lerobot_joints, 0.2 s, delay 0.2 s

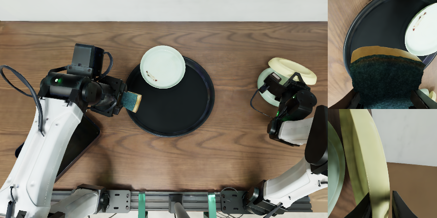R joints -21 111 31 70 5 -89, 420 -430 116, 88 -45 -18, 17 -6 98, 18. L joints -8 80 73 -63 14 -81, 300 167 207, 29 -28 -92, 89 -29 37, 40. Camera 64 36 787, 33 1 -94, 1 -100 0
{"right_j1.pos": -21.3, "right_j2.pos": 110.8, "right_j3.pos": 31.0, "right_j4.pos": 70.2, "right_j5.pos": 5.4, "right_j6.pos": -89.4, "right_grip.pos": 19, "left_j1.pos": -8.2, "left_j2.pos": 80.2, "left_j3.pos": 73.1, "left_j4.pos": -63.0, "left_j5.pos": 14.1, "left_j6.pos": -80.6, "left_grip.pos": 42}

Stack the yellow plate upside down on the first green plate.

{"right_j1.pos": -21.0, "right_j2.pos": 110.9, "right_j3.pos": 24.1, "right_j4.pos": 73.5, "right_j5.pos": 4.5, "right_j6.pos": -88.7, "right_grip.pos": 20, "left_j1.pos": -8.2, "left_j2.pos": 80.2, "left_j3.pos": 73.1, "left_j4.pos": -63.0, "left_j5.pos": 14.1, "left_j6.pos": -80.6, "left_grip.pos": 31}
